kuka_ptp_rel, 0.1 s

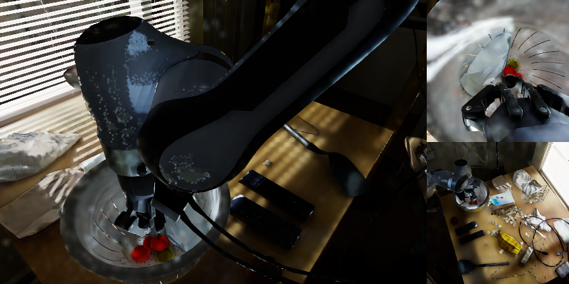R joints 26 41 -9 -94 7 134 27, 650 216 88, -1 -1 -100, 19 98 -1, 31. Camera 477 476 529, 19 -74 -65, -97 -26 1

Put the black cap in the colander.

PTP_REL {A1 -0.06, A2 0.37, A3 0.06, A4 0.09, A5 0.04, A6 0.27, A7 -0.04}
GRIP(0.0)
